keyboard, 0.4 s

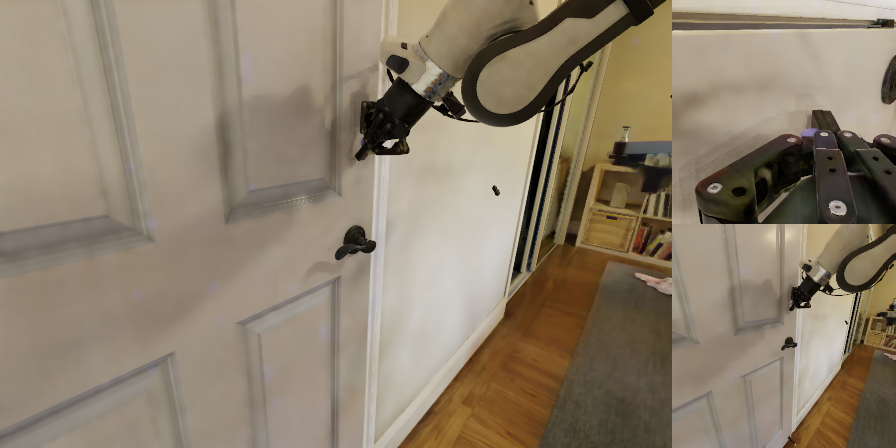R 52 77 664, -51 71 48, 52 70 -49, 0. Camera 382, 0 32 95, 100 0 0

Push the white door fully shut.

> a12 f1 w12
